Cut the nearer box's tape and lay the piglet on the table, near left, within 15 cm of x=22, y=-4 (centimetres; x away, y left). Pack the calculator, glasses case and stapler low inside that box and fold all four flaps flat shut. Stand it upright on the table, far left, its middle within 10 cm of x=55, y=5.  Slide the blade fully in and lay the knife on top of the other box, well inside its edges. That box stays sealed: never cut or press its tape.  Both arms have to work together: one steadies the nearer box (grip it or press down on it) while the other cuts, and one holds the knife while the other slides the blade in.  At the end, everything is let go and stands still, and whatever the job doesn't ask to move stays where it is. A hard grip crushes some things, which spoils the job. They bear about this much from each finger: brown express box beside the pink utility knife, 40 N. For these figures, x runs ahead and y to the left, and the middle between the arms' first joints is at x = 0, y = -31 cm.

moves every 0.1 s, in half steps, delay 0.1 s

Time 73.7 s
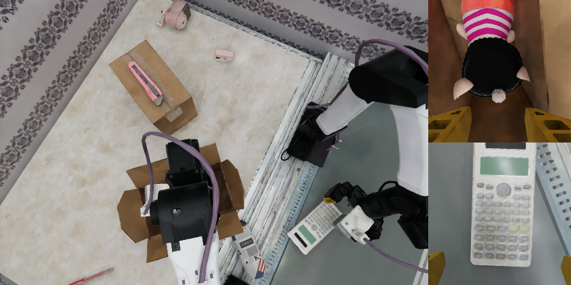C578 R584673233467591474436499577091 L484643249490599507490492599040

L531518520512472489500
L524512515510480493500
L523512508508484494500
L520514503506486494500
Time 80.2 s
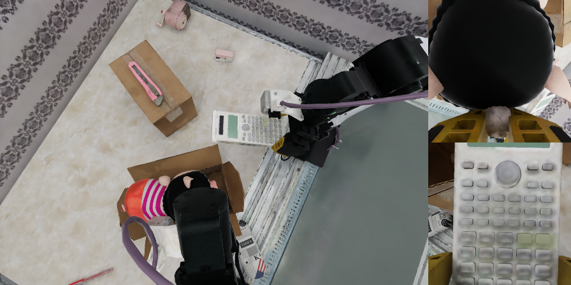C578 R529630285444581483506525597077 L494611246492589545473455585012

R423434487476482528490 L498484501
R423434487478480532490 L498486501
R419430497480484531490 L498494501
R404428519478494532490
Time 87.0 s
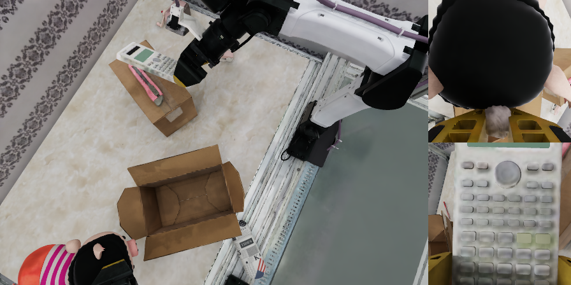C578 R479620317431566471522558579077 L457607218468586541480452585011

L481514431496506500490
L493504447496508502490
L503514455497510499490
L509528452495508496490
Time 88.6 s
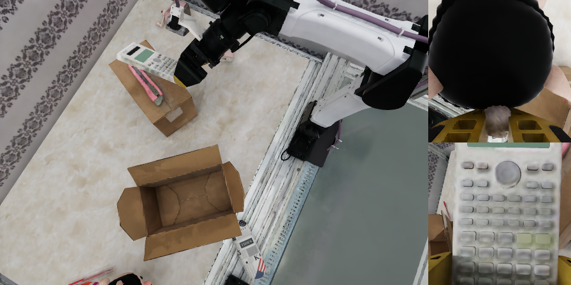C578 R479620316431566471522558579077 L454640191486597519470478593011

L533562494494502492490
L530570498493502490490
L523570501494502494490
L514560504
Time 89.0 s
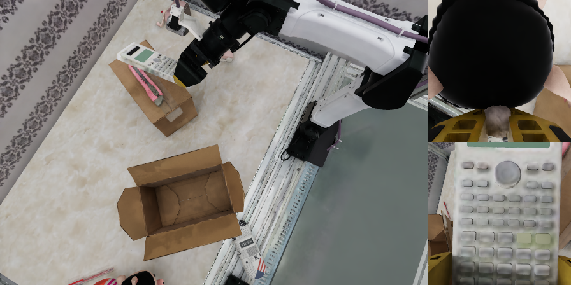C578 R479620316431566471522558579077 L459653189494599514470485594011

L507552505501500502490
R502500495497498499490 L506538506
R503500489495498498490 L507528505504500503490
R510498459489490497490 L509514504
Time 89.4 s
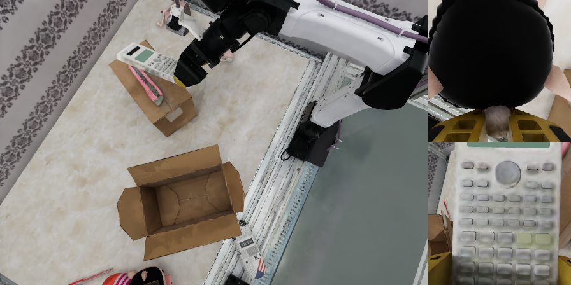C578 R479620316431566471522558578077 L460664188497599512470488595011

R515494431484482495490 L511504503
R518492418482478496490 L511496503503498501490
R521484403480474497490 L513494502502498499531
R521480398478472498490 L514492504502498499531
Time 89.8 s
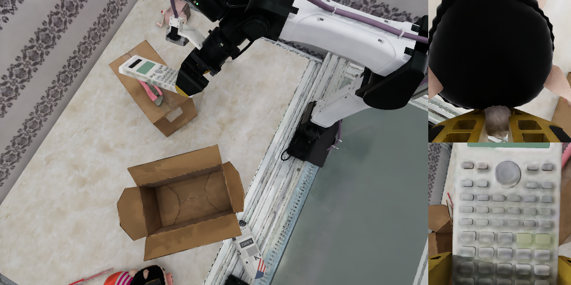C578 R480621310436568464520560577077 L460666188496599512471487595015

R523478393476470497490 L515492503501500497522
R518480418479478500490 L517492502
R520478417479478500490 L522492499
R520476413479476500490 L523490497499498494500
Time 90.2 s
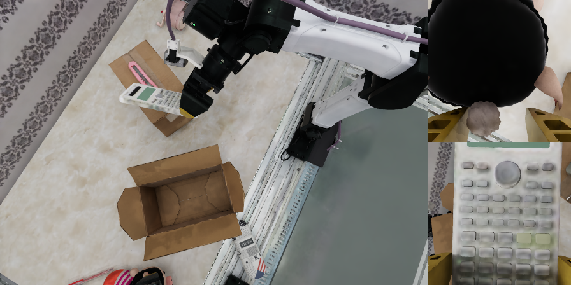C578 R482620298442566453514565575077 L460666188496599512471487595041

R522476396477470499490 L526492493498498492500
R519478420479476500490 L526496493497498490500
R519478420479478500490 L528474494496498488500
R519478415478476498490 L530454493498496488500
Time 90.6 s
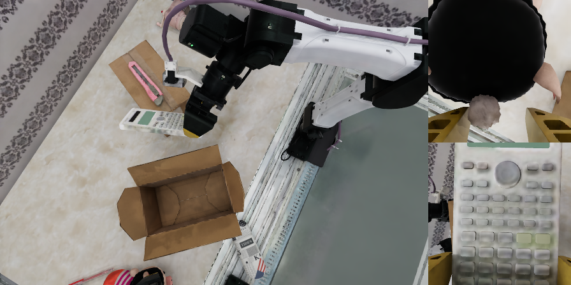C578 R484619285448564442506570571077 L461665188495599512471487595041

R523476397477470499490 L530436493498496488500
R516476419480476501490 L527446495499496489500
R513478423479476502490 L536442504503496489500
R511482417477474503490 L544434515506496490500
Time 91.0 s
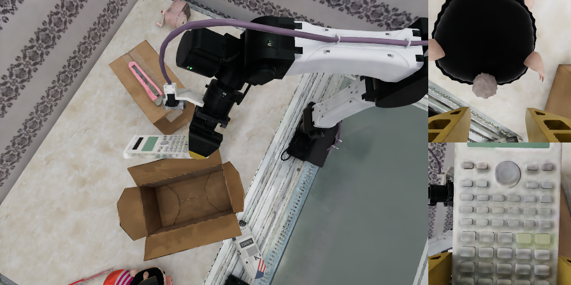C578 R487618273457561433501574567077 L461658188496599512469487594041

R513482400475468504490 L545418526512494493500
R507482419478474505490 L540434520511494494500
R505488427480476504490 L543436525512494493500
R502498431480476501490 L546434532514494493500
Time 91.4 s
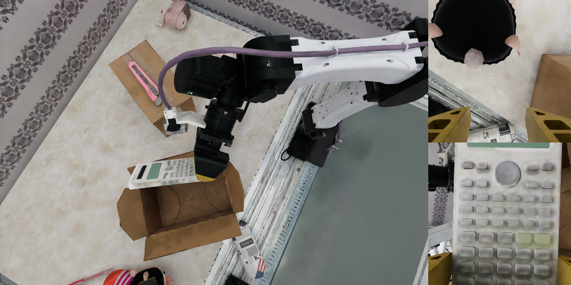C578 R490617262466557425495578562077 L463649192493599515469483594041

R507506419479472500490 L546418544518496495500
R502504436482478500490 L538436530515494494500
R499504455486484499490 L537440532515494494500
R495500473489488501490 L538442538515494494500
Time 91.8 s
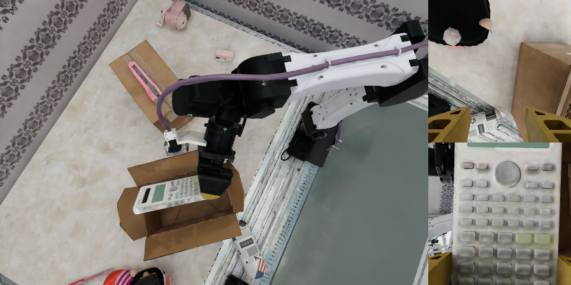C578 R492619253474553420491582557077 L466639198490597522470476592041

R496502475491490500490 L540428554517496498500
R497502477491490500490 L532446540513496495500
R498502479491490500490 L529452541512494493505
R495500482493490499490 L527454547510494493505
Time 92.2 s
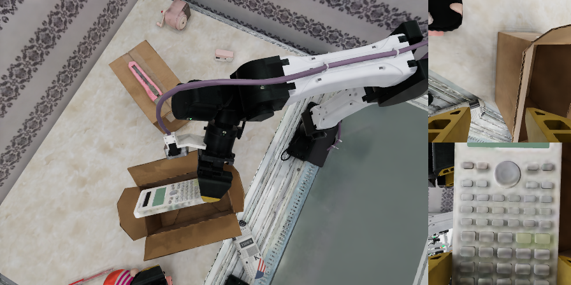C578 R492619251475553419491582556077 L470629206487594531472467590042

R496500484494490501490 L530442561512498496500
R496498484492490502490 L522454545509496495500
R498496483492490502490 L520458542509494495500
R499494485493492504490 L519458544508496498500
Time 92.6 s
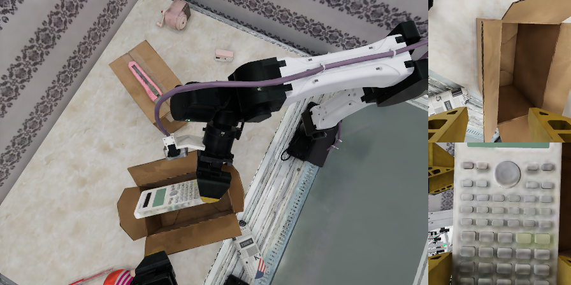C578 R492620251476552418491583555077 L473621215487592538473460588045

R499494489496494505490 L522448559509498500500
R497494495497496504490 L516460543506498499500
R497496499 L512464544506496499500
L511470542507498501500
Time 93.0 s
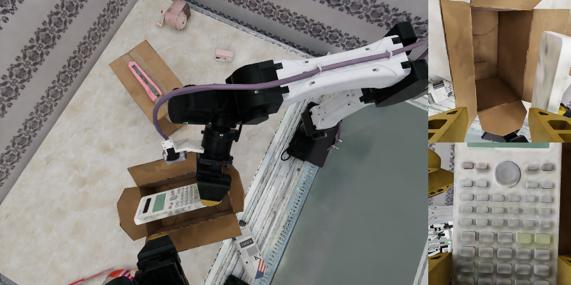C578 R492620249479550416489584553077 L476614224487589544475454585045

R498496501 L514466547507500501500
R498494501 L511470542507500501500
R498494501 L504472537508498503500
R498494501 L503480528
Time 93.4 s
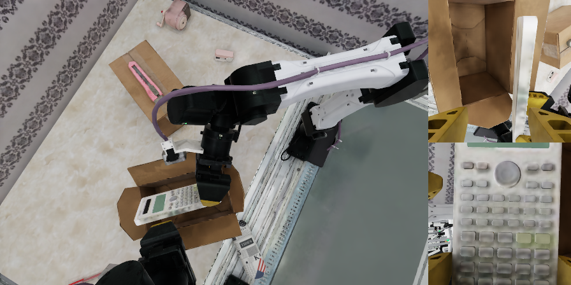C578 R492620249479550416489584553077 L478610230487587547477451584045

R498494501 L503484528505500502500
R498494501 L502488529
L502492529505502502500
L502492530505504502500
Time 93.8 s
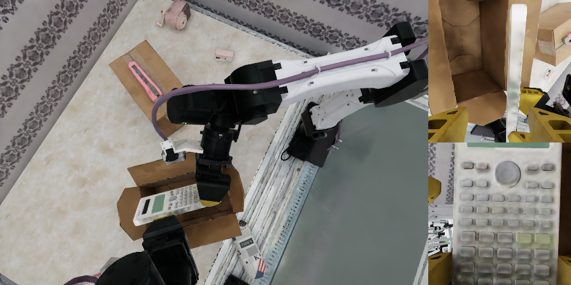C578 R492619249479550416488584553077 L480608233487587548477450584045

L502490530506504503500
L502490533506504503500
L499488528506502503500
L497486524506500503500
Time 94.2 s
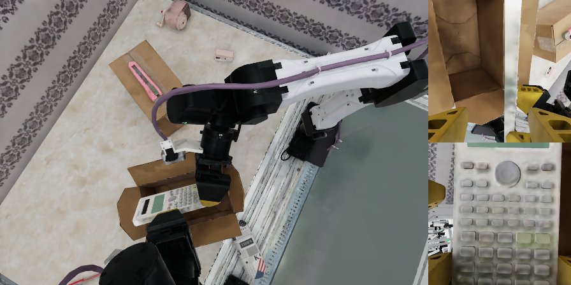C578 R492619249478550416488584553077 L481608235488587549479450584045

L496486518505500502500
L496488518505500502500
L497490515
L497492515
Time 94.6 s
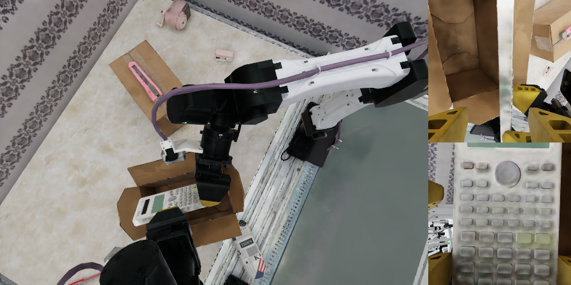C578 R492619249478550416488584553077 L481608236488586549480449584045

L498492513
L498494510
L498496505
hold
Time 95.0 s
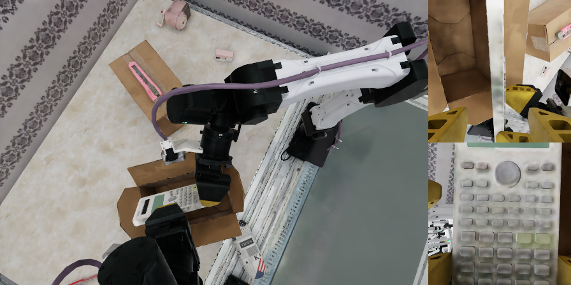C578 R492619249478550416488584553077 L480607238487585551480448583045

hold
hold
L497512511504496498500
L494524523505490497500
L495530521503492496500
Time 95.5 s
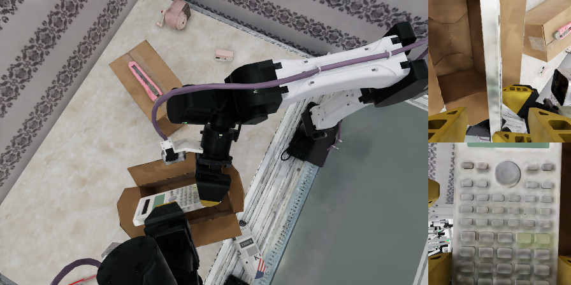C578 R492619249479550416488584553077 L480607239487585552479447582045

L498526513
L497522511
L495528512
L496532509
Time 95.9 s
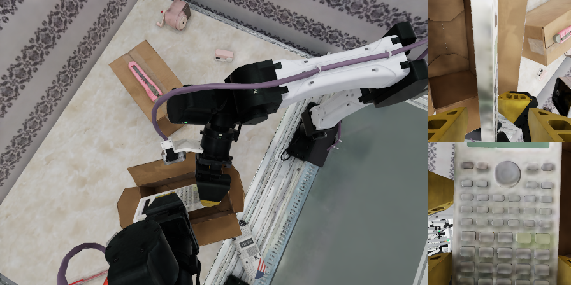C578 R492619249479550416488584553077 L479611242487585552476447581045

L498530505
L500522500498500501500
L503512494
L503504489500500500460
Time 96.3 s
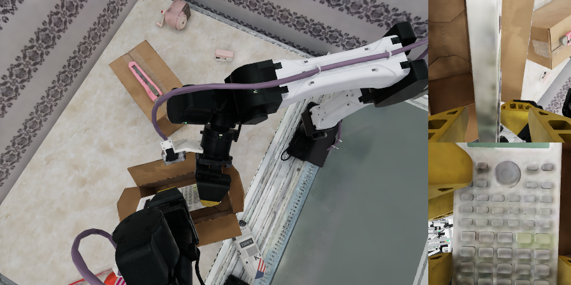C578 R492619249479550416488584553077 L479616244487585551476448582045

L503504489498500501460
L503504489500500500476
R504502498 L502498495503500501487
R504502498 L502498495503500501487
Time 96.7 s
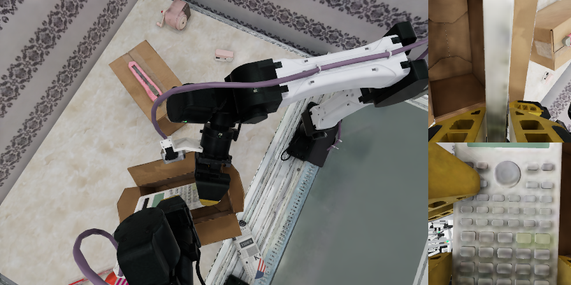C578 R492619249478550416489584553077 L479616244487586549476449582014

R504502498 L502498495503500501487
R504502498 L502498495
R502502499 L503498496
R502502499500500500514 L501498497
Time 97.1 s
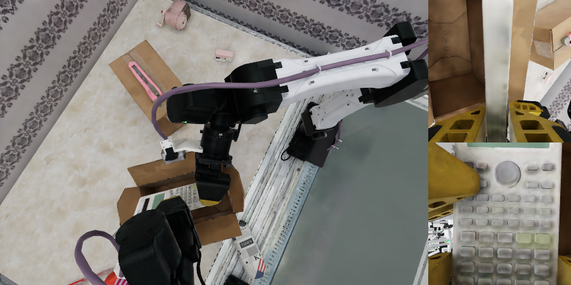C578 R492619249478550416489584553077 L479616244487585550476448582014

R502502499500500500510
R502502499500500500508
hold
hold
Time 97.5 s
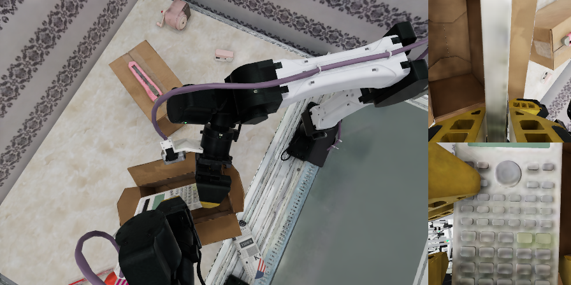C578 R492619249478550416488584553086 L479616243487585550476448582014

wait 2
R504504500500500500507
R507506501499498498507
R519500515500496496500 L503502496
R530492527502494495500 L503504494497502499490
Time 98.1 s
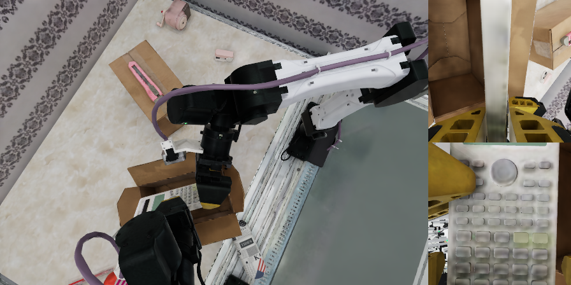C578 R492620249479550416489584553092 L479616243486585551476448582014

R539480552502494495500 L503504494491502496490
R541464573503494496500 L504504491486504494490
R537464566 L504504491484504495490
R535484570509498495500 L499510514478508493490
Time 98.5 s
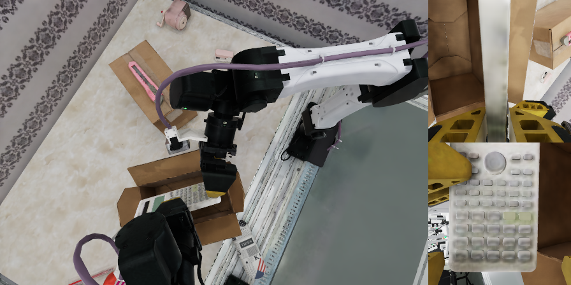C578 R494617256479552417487583555092 L479615243487585550476448582014

R536506572514498493500 L491518539471510493490
R529510573517500493500 L485522549470510491490
R522520581521504493500 L489538540477508494490
R519530583525504491500 L495548521483506498490
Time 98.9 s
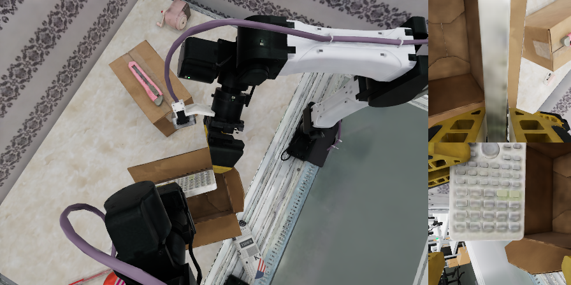C578 R497616266477556420487580559092 L477615249488589545477454585014

R516536591527506490500 L497550515489504501490
R515530571522504491500 L495544516492502502490
R515532571521502489500 L494544519
R514534574522504491500 L496546518499502507490
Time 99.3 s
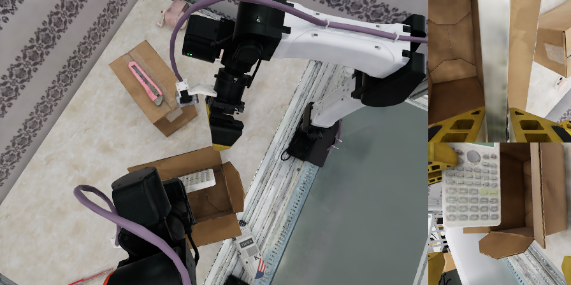C578 R497620279473565429489572569092 L477622251490592539477460588014

R511538589524506490500 L497556515499500507490
R514532569519506490500 L498534513504500507490
R514536569519504488493 L496524514507500505490
R516536573519504488493 L495528512507500505490
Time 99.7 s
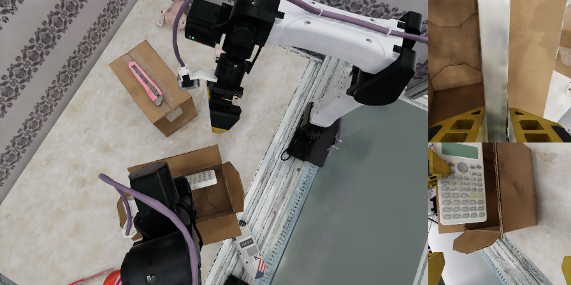C578 R497624291470572437492564576091 L477631252489593536478462590014

R515544589521508484500 L497542508506500503490
R517536570518506486500 L497534506
R518536568518504486494 L496532509
R519536571518504486494 L497532511506500503490
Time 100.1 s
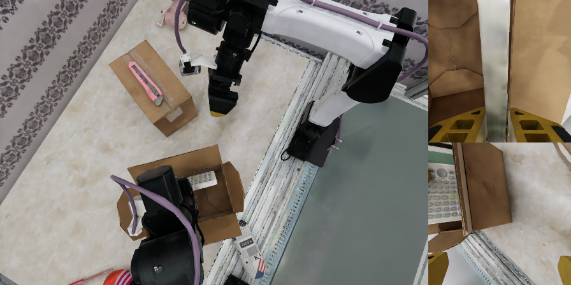C578 R497629302469578445496556582085 L477638252489592537478462590014

R519544587518506483500 L497542508
R518538572517506484500 L497532508
R517536570518504486493 L497534508
R515534576519504488493 L496536509505498504490
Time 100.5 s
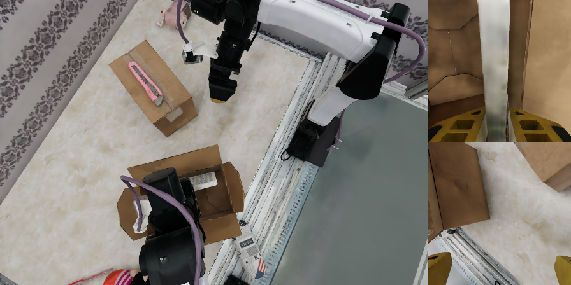C578 R497634313470583453501549587079 L477645252489592537478461590014

R515540592520506487500 L498546505
R512534578517506489500 L497532508
R510532579519504490494 L497530508
R509532581520504491494 L496530509505500504490
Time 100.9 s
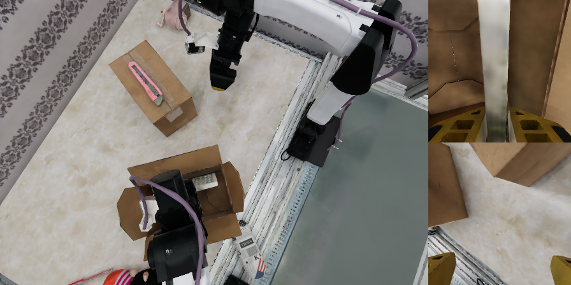C578 R499639323471588461506542591073 L478653252489592537478462590014

R509538595522506491500 L497542504
R510532579519506490500 L497530504
R511532580519506490493 L498528505
R511532585522506491493 L499528507501500502490
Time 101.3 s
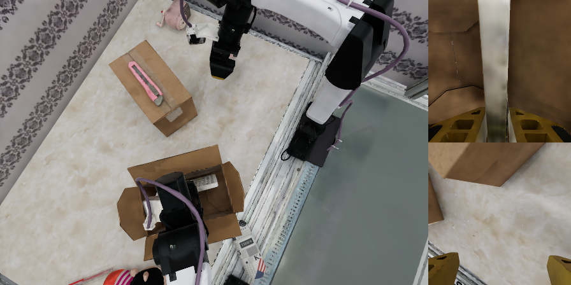C578 R499644334472591470509534594067 L478659251488592537478461590014

R511538598524508490500 L499538503
R512534582519506490500 L499532503
R512534582519506490493 L499534503497500499490
R512534587522508491493 L500534504
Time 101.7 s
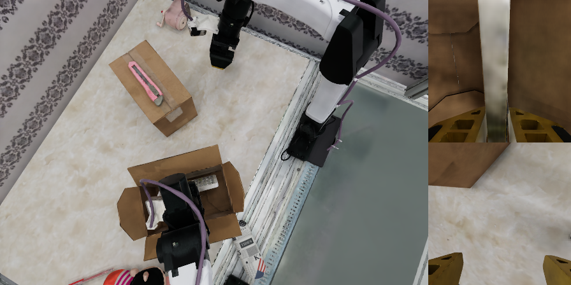C578 R499649345474594479513525596061 L478663251488592538479461589014

R511540598524510490500 L499542503496502497490
R511536585519508490500 L501540502494502497490
R513540584521508489500 L501544502493502495490
R512544587524508490500 L501550502490502494490
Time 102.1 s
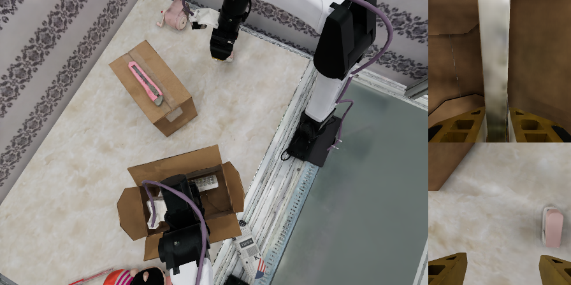C578 R500654354475596488517517597056 L478666251488592538479460589014

R514550595526510489500 L504558498490502494490
R515546576519510488500 L505552497490502494490
R522562563515510485500 L505546497490502494490
R526576554514510484500 L504540498490502494490
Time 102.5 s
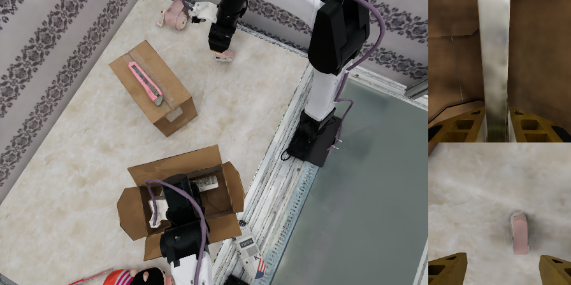C578 R499659366476597501521505598056 L478670251489592537478462590014

R531570533507508483500 L504538495490502494527
R532556517500506482500 L505534493490502494527
R526532511498506488500 L507534487487502493520
R525522509497506490500 L509536479484502491500
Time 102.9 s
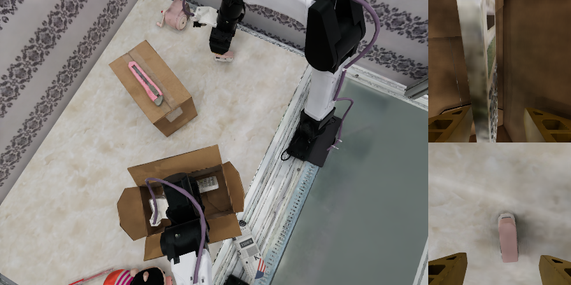C578 R500666369479598504522500597056 L478671252489592537478462590039

R524522508496504488500 L514536463471502488500
R526522507496504488500 L519534447459502486500
R525522505496504488500 L519526447450502483500
R525522505496504488500 L516512453450502483500
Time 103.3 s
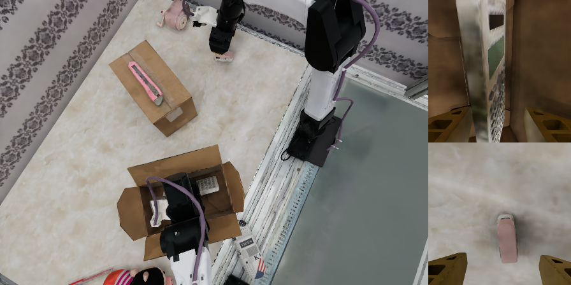C578 R500666369479598505522500597056 L478672250490594533478466591039

R522522504496504488500 L508500476469500489500
R518516500495502491500 L504494491486500496500
R512510496497502495500 L503484494501500502500
R507502496 L500466500514500506500
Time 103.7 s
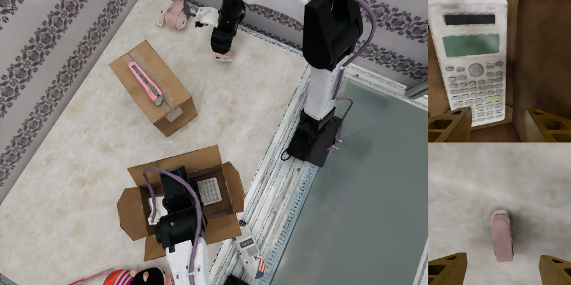C578 R502668371482598504524500597056 L478670250492597524477474594039

R506500494 L501444488514500506500
R503498496 L505434479509500504500
R503498496 L506430472496500500500
R503498496 L507428467485500497500
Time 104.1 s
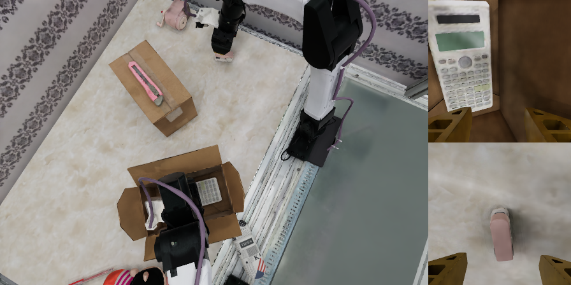C578 R502669371483598504524500597056 L478660250489593535478464591039

R503498496 L507434467481500494500
L508434464481500494500
L509436461481500494500
R500496500 L509436466481500494500
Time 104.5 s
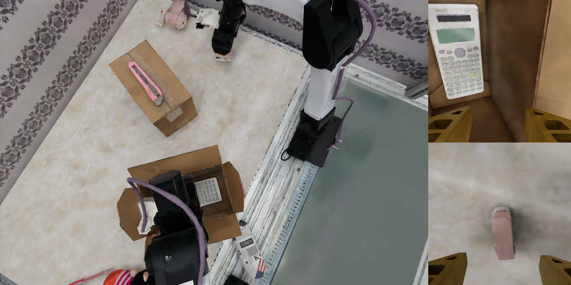C578 R503669370484599504524501597056 L478647250489593536478463590039

R498496501 L508458469481500494500
R498496501 L506474477481500494500
R498496501 L504490482481500494500
R498496501 L502492490484500495500
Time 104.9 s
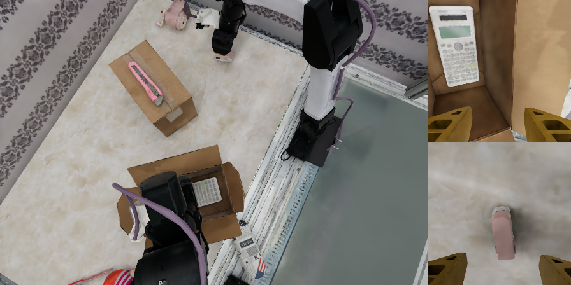C578 R503669370484599504524501597056 L479635250488592537478461589039

R498496501 L499496494486500496500
R498496501 L499502494486500496500
R500496500 L499506494486500496500
R500496500 L500508496486502496500
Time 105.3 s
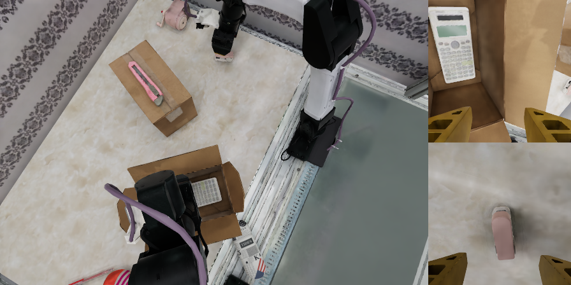C578 R503669370484599504524501597056 L478630250488591539479459589039

R498496501 L498508496486500496500
R498496501 L498506496486500496500
L499508498486500496500
R498496501 L498514496486500496500
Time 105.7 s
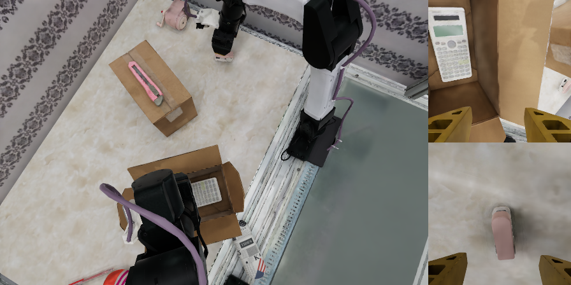C578 R503669370484599503524501597056 L478627251487591540479458588039

R498496501 L499522494484500495500
R498496501 L500524491484500495500
R498496501 L500524491484500495500
R498496501 L499522494486500496500
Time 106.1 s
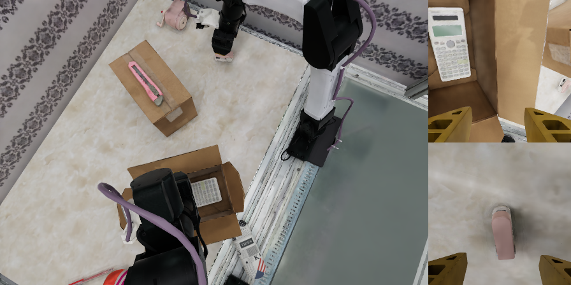C578 R503669370484599503524501597056 L478627252487591540479458588039

R498496501 L499522494486500496500
R498496501 L499520494486500496500
L499512494492500497500
L499504494
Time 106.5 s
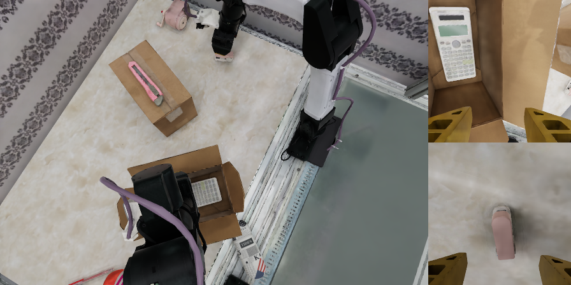C578 R503669370484599503524501597056 L478629251489593536478463590039

L500500496
hold
hold
hold
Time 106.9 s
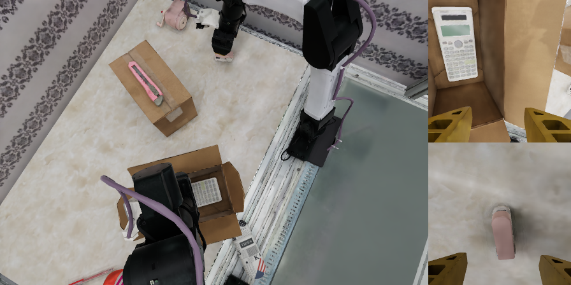C578 R503669370484599504524501597056 L478630251489593535478464591039

R502504499501486502500 L516494474497514504500
R506510499503474501500 L532490449493526508500
R508514498503470501500 L540488438492530511500
R510518497501474502500 L550484424493534513500
R508522498501480502500 L555486419493536513500
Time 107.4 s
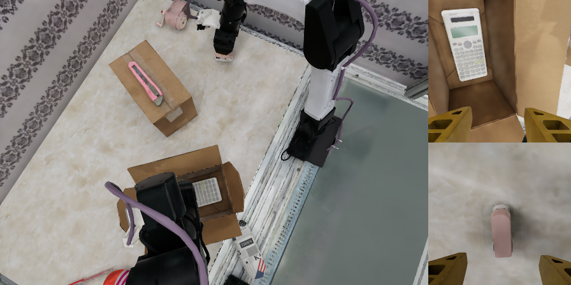C578 R504669370484599504517499599056 L481629246490594533487465593039

R504520500499484503500 L552492418491536514500
R498524501500490504500 L551496417491536516500
R494530506501494506500 L551500417491538516500
R491534505501496506500 L546502424491534516500
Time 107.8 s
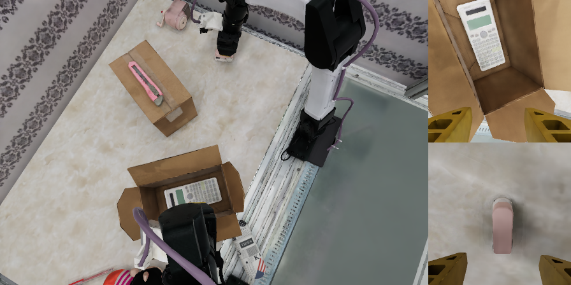C578 R506671370485599503512499599056 L489626234491594533506467594039

R490544507502496508500 L543508423491532516510
R489556508502496508500 L545516422491534518510
R489558506501496506500 L537520433492528515505
R489558506500496504500 L537526433495530516508
